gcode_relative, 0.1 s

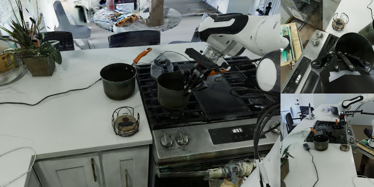R 422 -268 153, 25 50 -83, 94 -31 10, 5. Camera 79 488 762, 49 -62 -61, -78 -62 0

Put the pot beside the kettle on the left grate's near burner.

G91 G1 X-0.4 Y-0.6 Z-3.1 A0.0 B0.0 C0.0 S0.0
